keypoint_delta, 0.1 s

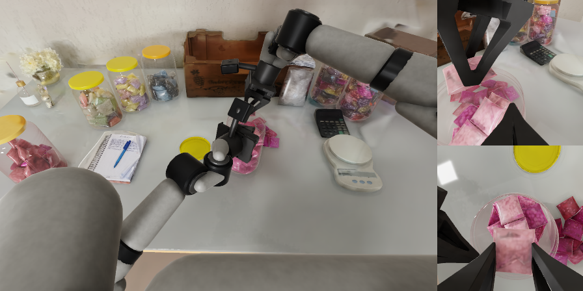R 80 357 483, -33 94 -7, 11 11 99, 33. L 89 386 426, 62 23 75, 77 0 -63, 0. Base. Camera 586, 0 72 69, 100 0 0

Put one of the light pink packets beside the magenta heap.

R526496509493500507491497499 L499507499500509498500509498 B500500500
